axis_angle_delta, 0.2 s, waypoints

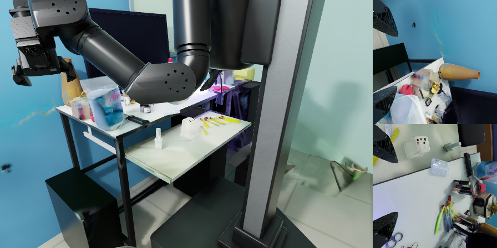R 282 -171 77, 31 63 -72, 94 -33 11, 92. L 375 452 202, 75 -31 -58, -37 -93 2, 92. Camera -371 691 356, 58 -71 -40, -77 -63 0

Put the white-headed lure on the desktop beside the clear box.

right position: -6.7 2.7 -3.3; rotation: 0.09 0.35 0.93 11.8
